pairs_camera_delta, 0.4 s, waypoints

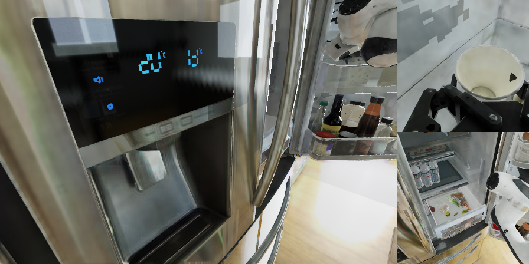R 627 -269 738, 66 20 73, 67 28 -69, 80. Camera 497, -5 -90 -43

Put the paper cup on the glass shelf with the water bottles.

position x=+0 y=-19 z=-2 rotation rx=+3.0 ry=-3.2 rz=-4.0 grip=-1
